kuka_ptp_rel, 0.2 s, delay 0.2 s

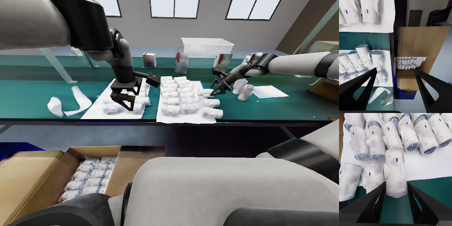R joints 35 142 51 -101 81 5 -63, 557 -200 63, 8 58 -81, 99 -13 0, 49. L joints -104 79 -82 -133 16 44 -79, 355 200 153, 3 1 -100, -100 1 -3, 89. Torso joints 400. Base. Camera 62 61 390, 69 -1 -72, 0 -100 2

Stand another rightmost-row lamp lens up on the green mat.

R: PTP_REL {A1 -2.86, A2 0.27, A3 0.00, A4 -0.71, A5 -4.34, A6 0.08, A7 -0.50}
R: GRIP(5.6)
